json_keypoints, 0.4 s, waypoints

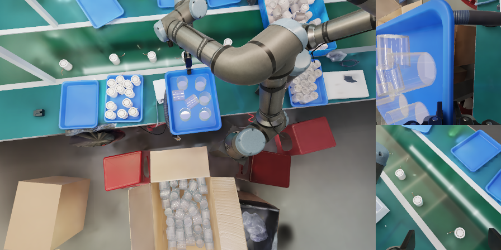R 375 -295 614, 49 -1 -87, -3 -100 -1, 87. L 427 60 326, -49 59 -64, 41 -49 -77, 15. Camera 197 432 1216, 9 -15 -98, -84 -54 0
{"right": {"points": [316.0, -294.4, 718.5, 376.4, -241.7, 614.3, 373.6, -348.8, 613.7]}, "left": {"points": [486.2, -11.5, 402.2, 434.4, 51.0, 312.2, 420.3, 68.2, 339.0]}}

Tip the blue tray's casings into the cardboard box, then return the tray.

{"left": {"points": [453.1, 154.2, 413.8, 399.5, 220.3, 328.6, 391.3, 230.4, 343.9]}}
